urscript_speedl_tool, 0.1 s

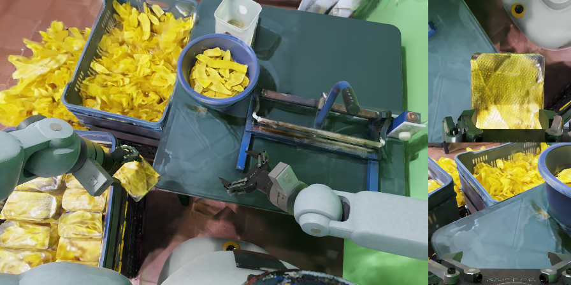R 49 847 231, -56 66 50, 69 4 72, 103. L -214 796 199, 22 97 11, -69 23 -68, 72. Camera 1027, 0 94 33, 100 0 0

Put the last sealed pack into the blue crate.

speedl(in_tool([0.000, 0.000, 0.000, 0.00, 0.00, 0.00]), a=5) # right
rq_move(0) # right
speedl(in_tool([0.003, 0.051, 0.041, -0.06, 0.08, -0.26]), a=5) # left
rq_move(127) # left
